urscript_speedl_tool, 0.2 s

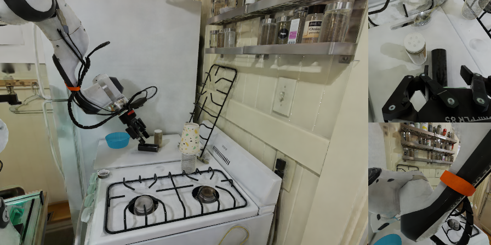R -167 398 877, 59 80 -7, -11 -1 -99, 66. Camera 496, 2 33 95, 100 -5 0

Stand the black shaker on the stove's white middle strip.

speedl(in_tool([-0.034, 0.003, 0.060, 0.00, 0.00, 0.00]), a=5)
rq_move(61)
